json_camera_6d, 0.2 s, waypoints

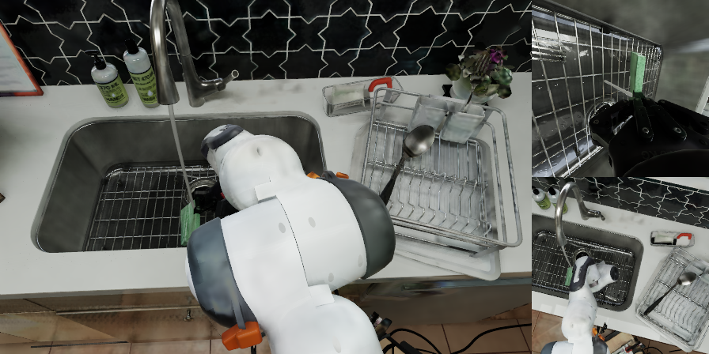R -192 95 964, -70 45 55, -70 -33 -63, 3. Camera 993, 0 -54 -84
{"arm": {"position": [-0.192, 0.095, 0.964], "rotation": [0.104, 0.833, -0.543, -0.703, -0.325, -0.633], "gripper": 0.003}}

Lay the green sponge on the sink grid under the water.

{"arm": {"position": [-0.193, 0.095, 0.988], "rotation": [0.069, 0.843, -0.533, -0.684, -0.349, -0.641], "gripper": 0.000}}
